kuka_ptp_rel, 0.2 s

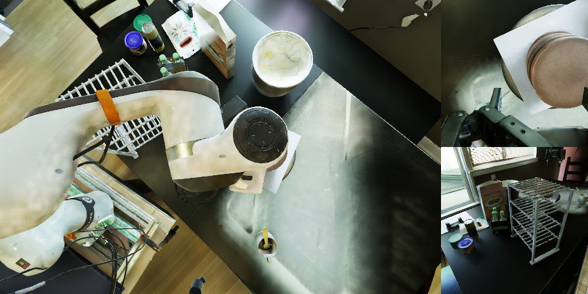R joints -4 15 -38 -101 10 113 62, 489 -381 371, 1 2 -100, 96 -28 0, 89. Camera 430 -375 968, 7 9 -99, 54 -84 -4

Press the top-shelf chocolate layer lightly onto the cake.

PTP_REL {A1 -0.02, A2 0.04, A3 -0.01, A4 0.04, A5 0.06, A6 0.00, A7 -0.05}
GRIP(88.8)
